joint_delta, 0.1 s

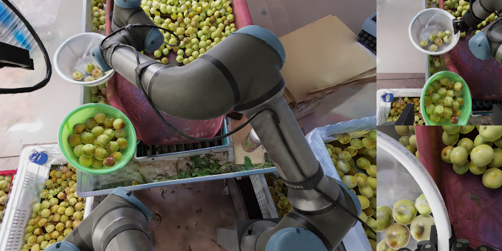R joints -52 -147 -59 -48 106 36, 726 240 163, 6 37 -93, 7 -93 -36, 13. L joints -46 -55 -110 -86 71 40, 377 310 562, 47 -2 -88, 0 -100 3, 88. Camera 79 -21 915, 40 -2 -92, -6 -100 0

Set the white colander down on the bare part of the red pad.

R500505503492500500487
